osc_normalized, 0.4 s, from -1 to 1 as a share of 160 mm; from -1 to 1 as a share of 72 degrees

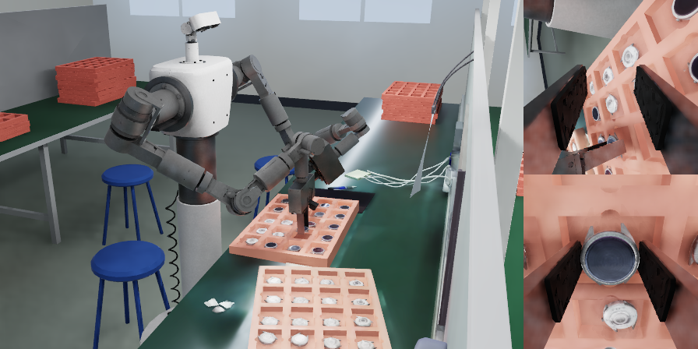R 399 -3 60, 5 1 -100, -2 -100 -1, 41. L 334 168 149, -62 -54 -58, 29 52 -80, 34. Camera 851 -1681 888, -32 88 -34, 94 34 0

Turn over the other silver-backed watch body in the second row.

[0.011, 0.010, -0.075, 0.000, 0.000, 0.000, 0.27, 0.000, 0.000, 0.000, 0.000, 0.000, 0.000, 0.27]
